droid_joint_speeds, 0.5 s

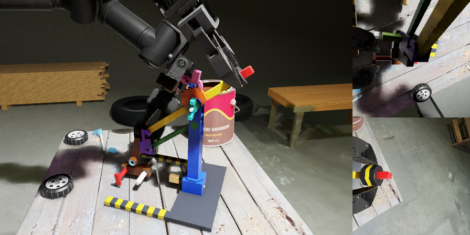R joints 42 -171 -37 -90 167 -6 -44, 639 -96 316, 59 -13 -80, -39 -91 -14, 39. L joints 85 165 52 -55 53 3 -81, 441 78 84, -53 -22 -82, -81 42 40, 22. Camera 424 -588 467, 16 90 -41, 99 -17 0

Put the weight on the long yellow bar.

[0.00, 0.00, 0.00, -0.04, -0.01, -0.04, 0.01, 1.00, 0.00, 0.00, 0.00, 0.00, 0.00, 0.00, 0.00, 0.76]
